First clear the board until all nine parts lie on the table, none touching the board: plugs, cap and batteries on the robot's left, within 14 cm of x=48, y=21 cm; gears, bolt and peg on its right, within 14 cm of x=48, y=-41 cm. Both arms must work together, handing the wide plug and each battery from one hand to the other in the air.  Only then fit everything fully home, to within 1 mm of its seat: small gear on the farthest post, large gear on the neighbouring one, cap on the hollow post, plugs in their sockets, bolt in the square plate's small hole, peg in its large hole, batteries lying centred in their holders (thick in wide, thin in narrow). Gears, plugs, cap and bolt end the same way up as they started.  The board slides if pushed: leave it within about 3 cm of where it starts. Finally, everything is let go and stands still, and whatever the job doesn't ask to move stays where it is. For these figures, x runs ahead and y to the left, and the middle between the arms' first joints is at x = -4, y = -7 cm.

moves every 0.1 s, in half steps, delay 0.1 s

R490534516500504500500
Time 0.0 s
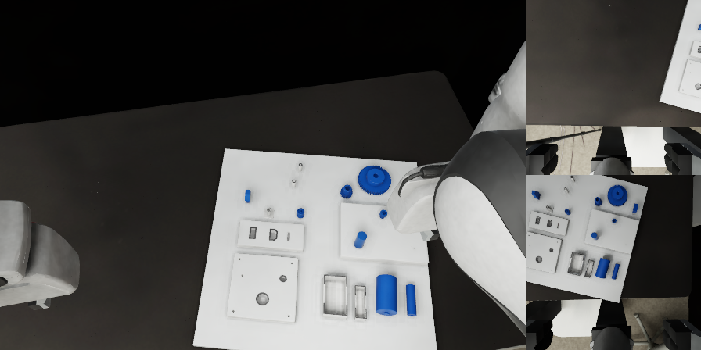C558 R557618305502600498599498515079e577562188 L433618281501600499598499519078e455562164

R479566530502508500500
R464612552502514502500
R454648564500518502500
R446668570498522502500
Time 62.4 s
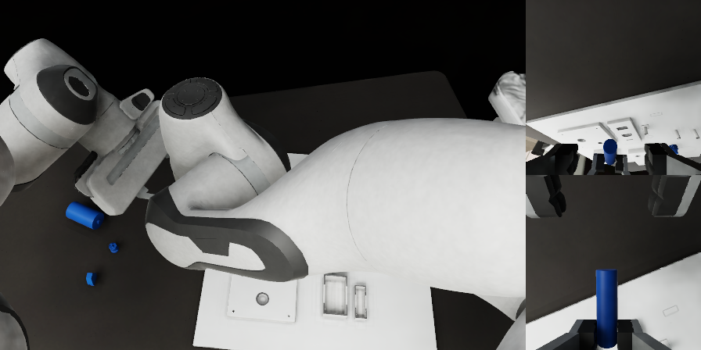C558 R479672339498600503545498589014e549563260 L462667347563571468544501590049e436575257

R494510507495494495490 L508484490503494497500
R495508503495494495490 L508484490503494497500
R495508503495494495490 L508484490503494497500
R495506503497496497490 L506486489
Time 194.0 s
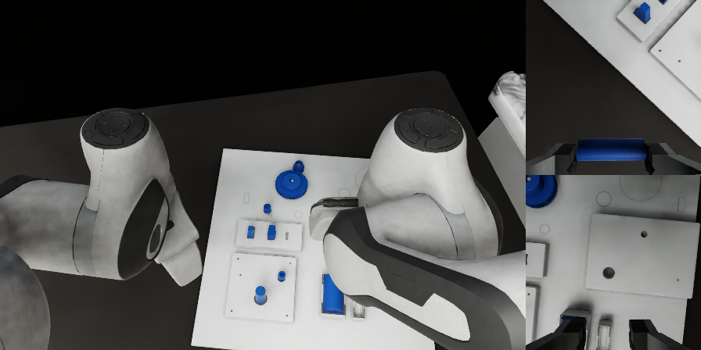C558 R545668324499600502600501502031e570552227 L463670322498600498559500419049e450555223

R665464531496484499500 L671502457503550495490
R664462537496484499500 L671504457504548493490
R661462540496484499500 L670504461504548493490
R660464544494484499500 L671504465504548493490
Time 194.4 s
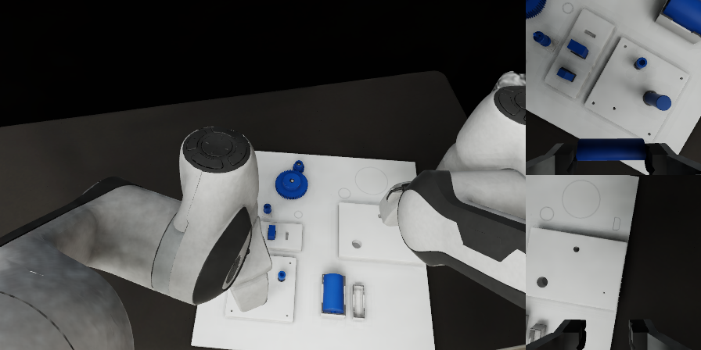C558 R571664329499600503600500509031e573553226 L489670315497600499539500408049e455555222

R642472543492486498500 L673506474502550492490
R626478541492486498500 L676510478501550494490
R597484533492488498500 L667518483499548496490
R574486528492490498500 L661524485497544495490
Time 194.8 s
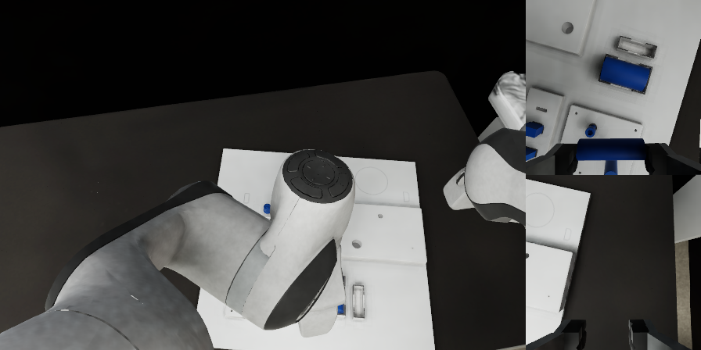C558 R593660335499600503599500515031e575553230 L515668308498600502516502401049e459556223

R543490517492494498500 L637540490495538495490
R521490509492496500500 L618554492495534497490
R507492504494496501500 L580570501495524497490
R502490498494496501500 L550582505495514497490
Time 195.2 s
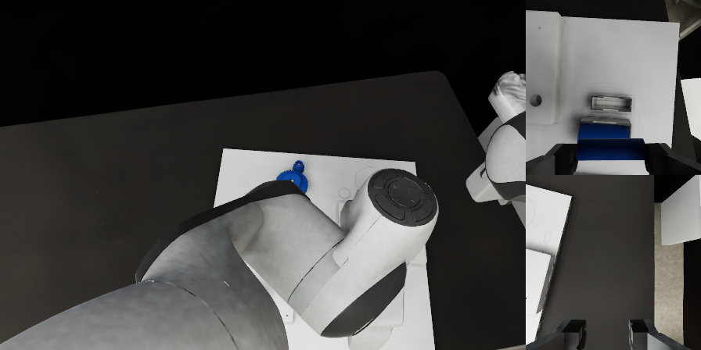C558 R600660338500600502598499517031e576553234 L534672305498600502496502400049e463559231

R502490498494498501500 L529576508497508495490
R502490498 L520566510499504494490
R502490498 L516544510499502494490
R502494500 L516526510499500494490
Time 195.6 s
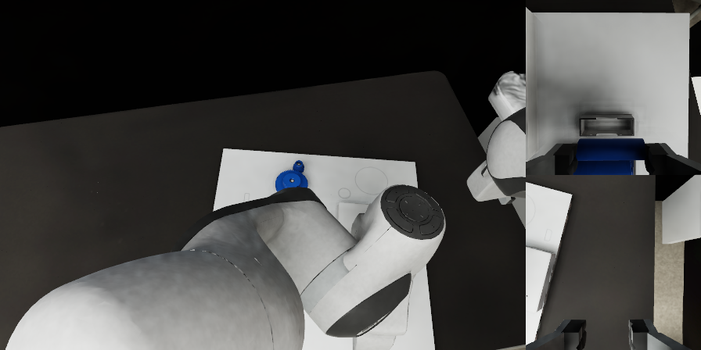C558 R600659338500600501598500518031e576553235 L537681304497600500491500400049e465563239

L517514508502500492490
L517508508502500492490
L515508505501500494490
L513508505501500494490
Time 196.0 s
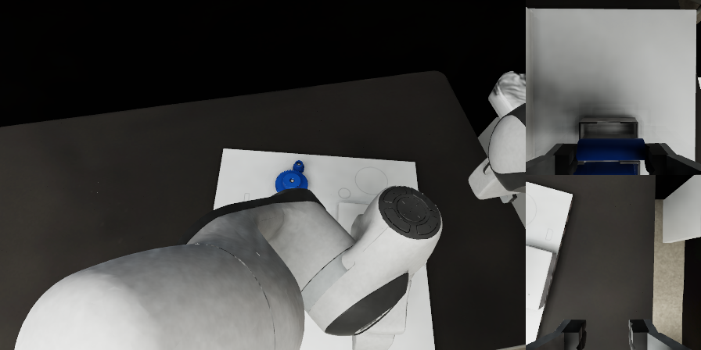C558 R600658338500600500598500518031e576553235 L537683305498600500491499400049e465564241

L512510503
L508508502
L504506501
hold
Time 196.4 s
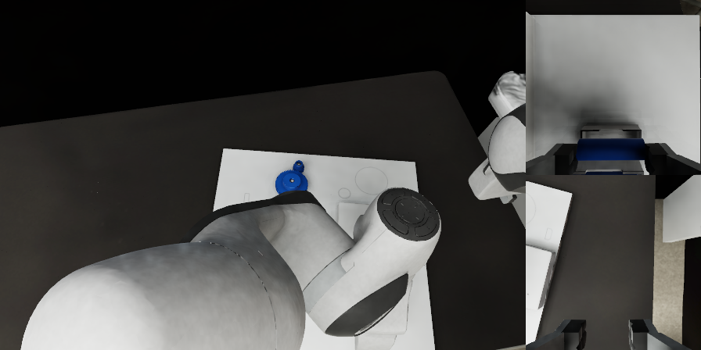C558 R600659338500600499598500518031e576553235 L539684305500600500491500400049e466565241

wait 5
L498502500
L496504499
L496504499
L496506499
L498506500
L498508498
L498508498
L498506498
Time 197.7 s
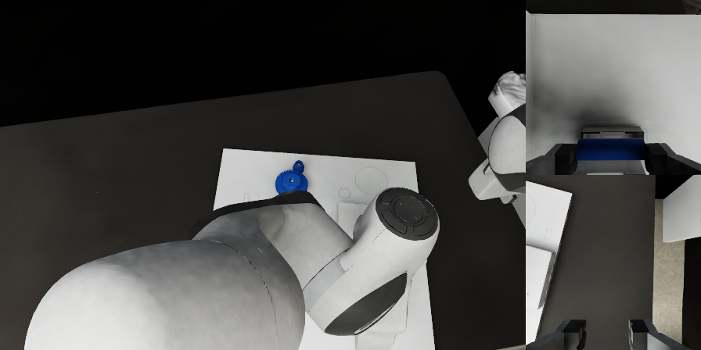C558 R601659338500600499598500518031e576553235 L539684305500600500491500400049e466565242

L498506498
L498506500
L498506500
L498506498
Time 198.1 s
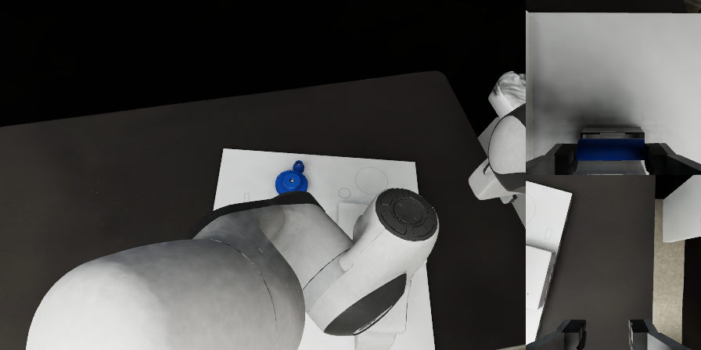C558 R600659338500600499598500518031e576553235 L539685306500600500491500400049e466565242

L500504498
L500504498
hold
L500502500
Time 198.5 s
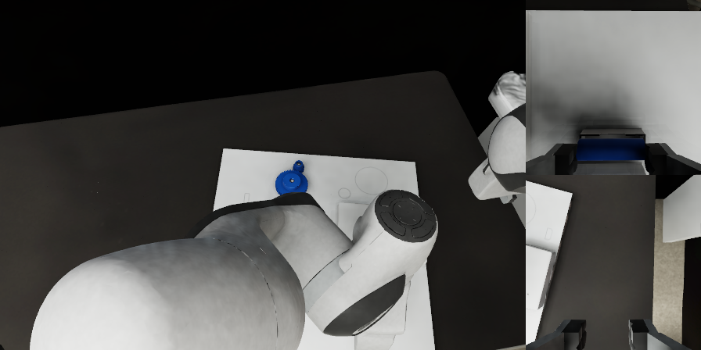C558 R600659338500600499598500518031e576553235 L539685305500600500491500400049e466566243

L500502502
L500504502
hold
L500504500
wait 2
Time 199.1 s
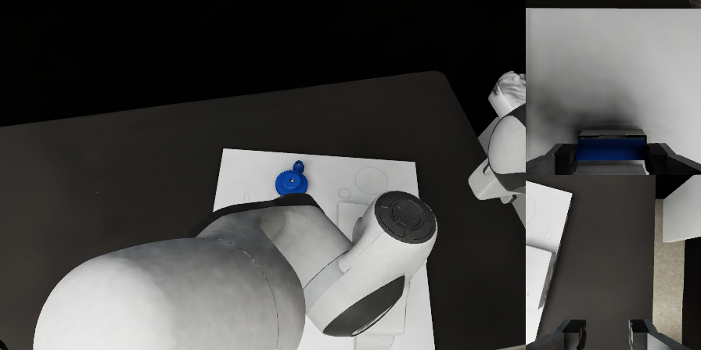C558 R600659338500600499598500518031e576553235 L539686306500600500491500400049e466566243

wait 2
L498502500
L498504500500498500490
L498506500500500500490
L498506500500504500490
L498506500
L498506500500502500490
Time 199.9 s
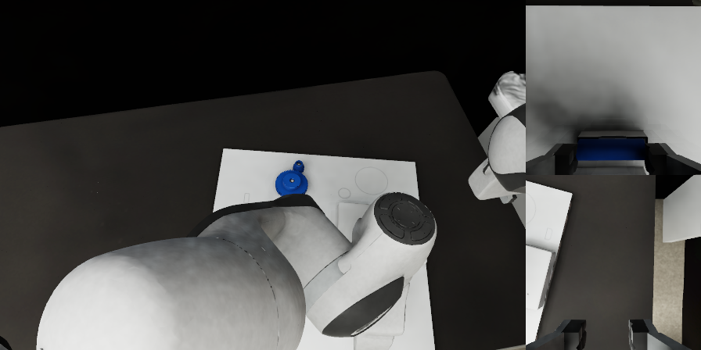C558 R600659338500600499598500518031e576553235 L539687305500600500491500400049e466566244

L498504500
hold
hold
hold
